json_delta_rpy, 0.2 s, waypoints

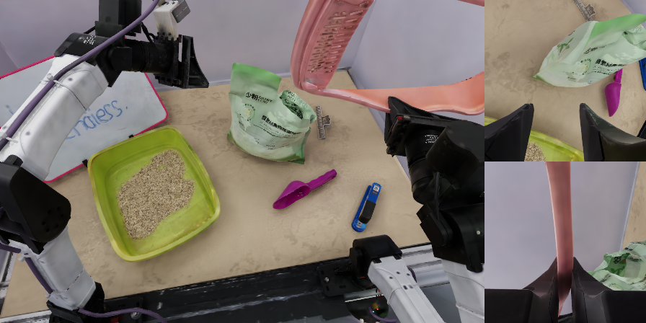R 211 -337 371, 91 -39 -10, -12 -1 -99, 9. L 415 19 311, 43 -75 -50, -71 -63 33, 48. Camera -124 1 749, 56 -9 -82, -16 -99 0

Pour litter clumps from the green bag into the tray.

{"right": {"position": {"x": 10.2, "y": 0.4, "z": -6.0}, "rotation": {"roll": -0.3, "pitch": 2.1, "yaw": 0.1}, "grip": 0.01}, "left": {"position": {"x": 16.5, "y": -22.9, "z": 10.0}, "rotation": {"roll": -7.4, "pitch": -8.5, "yaw": -14.5}, "grip": 0.57}}
